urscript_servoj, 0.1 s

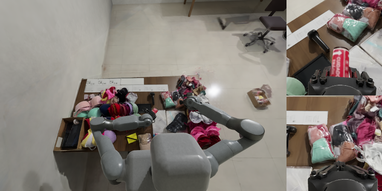R joints 52 25 -102 106 134 -29 41, 534 -320 223, 42 0 -91, 0 -100 0, 0. L joints -3 -59 62 -112 -100 41 -59, 449 -41 173, 51 -27 -81, -65 -74 -16, 47. Camera 40 55 1326, 47 -1 -88, -4 -100 -1
servoj([0.9100, 0.4426, -1.7888, 1.8448, 2.3429, -0.5075, 0.7220]) # right
rq_move(255) # right
servoj([-0.0463, -1.0218, 1.0884, -1.9492, -1.7407, 0.7128, -1.0351]) # left
rq_move(121) # left

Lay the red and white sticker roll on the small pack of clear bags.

servoj([-0.0711, -1.1387, 1.1957, -1.8439, -1.7409, 0.6309, -1.0263]) # left
rq_move(178) # left
